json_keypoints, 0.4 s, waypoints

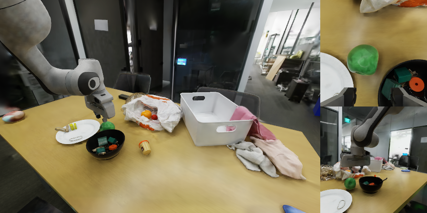R 507 171 133, 0 2 -100, -24 -97 -2, 44. Camera 102 -313 477, 83 33 -45, 37 -93 0
{"arm": {"points": [507.9, 168.7, 252.6, 514.9, 201.7, 133.2, 499.8, 139.9, 132.1]}}

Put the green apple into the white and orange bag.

{"arm": {"points": [545.5, 186.7, 248.4, 548.3, 218.9, 128.4, 543.3, 155.1, 128.3]}}
